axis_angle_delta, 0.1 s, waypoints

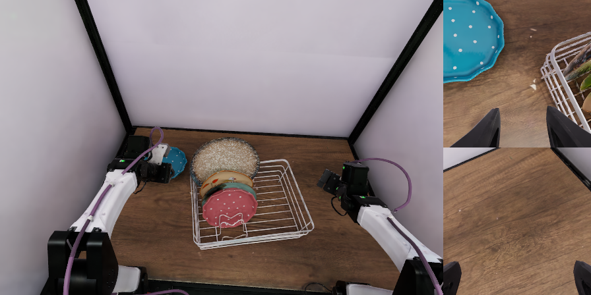R 370 -349 153, 74 -23 -63, -40 -90 -14, 88. L 352 269 175, 55 -27 -79, -21 -96 19, 36. Camera -130 61 859, 67 2 -74, 6 -100 2

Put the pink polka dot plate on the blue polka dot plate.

right position: 0.0 0.0 0.0; rotation: -0.20 -0.93 -0.32 0.1
left position: -2.0 -2.9 1.2; rotation: 0.62 -0.64 -0.46 11.5; gripper: 3.7
